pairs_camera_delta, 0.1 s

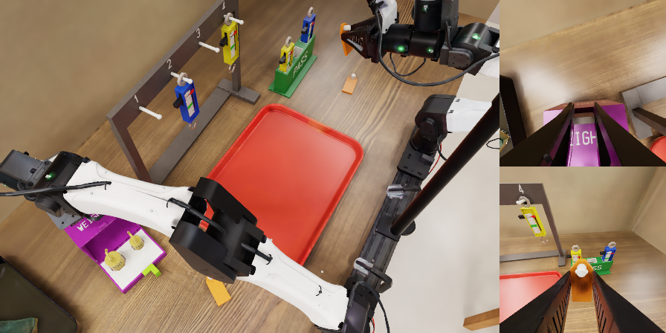R 223 -298 814, -74 -32 59, 61 -68 40, 29. L -346 76 753, -30 17 94, 75 -57 34, 27. Camera 794, 0 -51 -86

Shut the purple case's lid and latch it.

R: position x=+0 y=+0 z=+0 rotation rx=+0.0 ry=+0.0 rz=+0.1 grip=-10 | L: position x=+6 y=+7 z=-15 rotation rx=+1.8 ry=-1.4 rz=+0.2 grip=-4
